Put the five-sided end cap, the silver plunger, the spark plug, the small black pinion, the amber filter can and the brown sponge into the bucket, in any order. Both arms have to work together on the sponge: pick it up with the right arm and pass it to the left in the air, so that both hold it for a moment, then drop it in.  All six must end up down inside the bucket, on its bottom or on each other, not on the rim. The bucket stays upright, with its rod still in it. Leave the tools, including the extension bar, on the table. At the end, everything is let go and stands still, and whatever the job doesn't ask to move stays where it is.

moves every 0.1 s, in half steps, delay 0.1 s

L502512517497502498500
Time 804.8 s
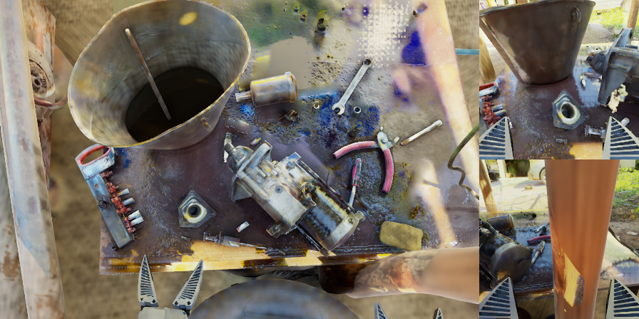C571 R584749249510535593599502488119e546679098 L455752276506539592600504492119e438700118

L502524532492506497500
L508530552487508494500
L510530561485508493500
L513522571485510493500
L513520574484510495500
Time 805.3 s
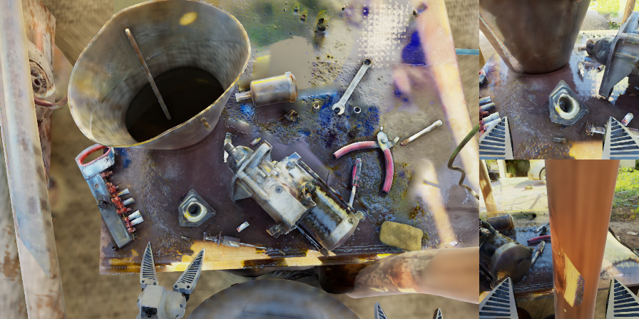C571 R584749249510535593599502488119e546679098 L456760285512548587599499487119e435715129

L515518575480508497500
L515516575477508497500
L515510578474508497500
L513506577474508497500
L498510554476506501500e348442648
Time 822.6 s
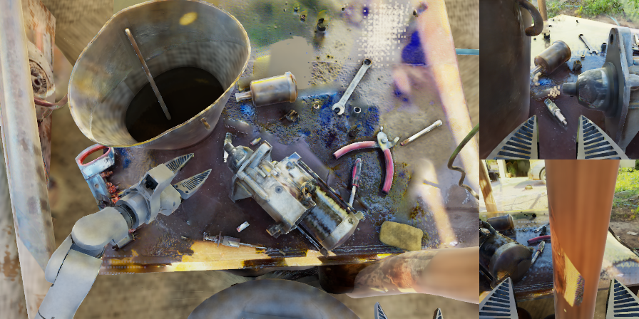C571 R584749249510535593599502488119e546679098 L470754334552558563575506434050e393707205

L505534522500492497500
L507526521501494498500
L508526522501494498500
L508526522500494497500
L506518518500494497500
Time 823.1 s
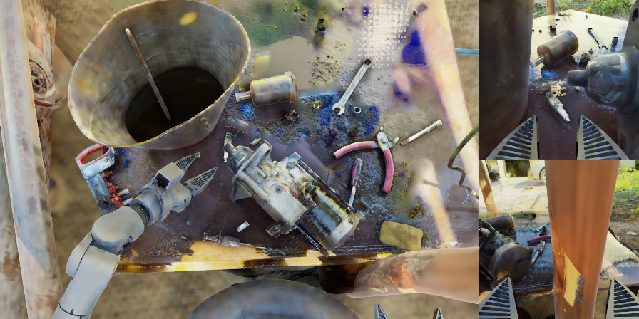C571 R584749249510535593599502488119e546679098 L473762339550557565578504437050e397712207

L504514514
L504512511
L501510511501496498500
L500506510
L502508507
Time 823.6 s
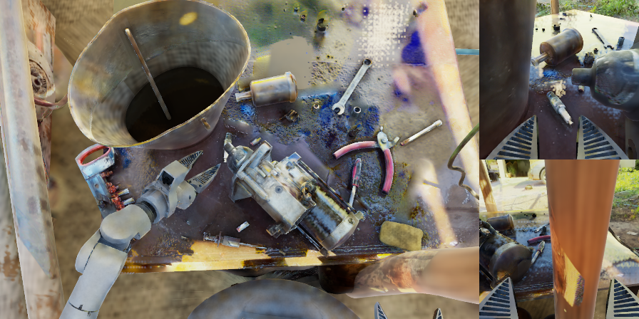C571 R584749249510535593599502488119e546679098 L474766341549556567580503440050e399715208

L501510508
L501508508
L499504507
L499502504
L498500503
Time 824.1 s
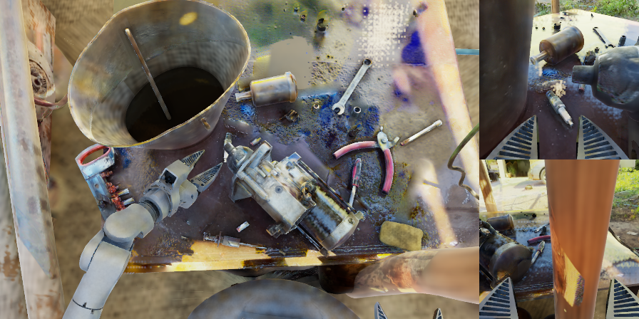C571 R584749249510535593599502488119e546679098 L475768343549556567580502440050e400717209

hold
L496500502
L496500502
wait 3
L501506506502494497500
L503512510506490492500
L524526521503490492500
L537536537501490496500
L534520534500494497500
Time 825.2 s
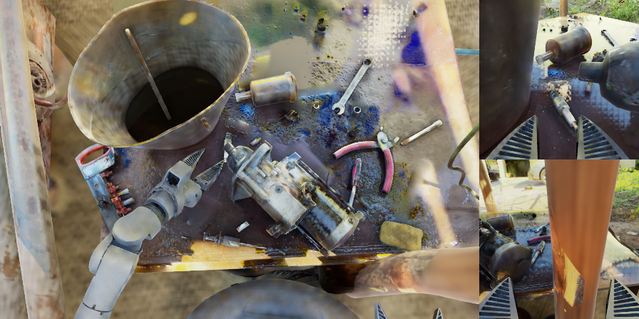C571 R584749249510535593599502488119e546679098 L477772346545553571584502445050e403721209

L527508534
L527514537500496500500
L524514534
L520508526501496498500
L512506520
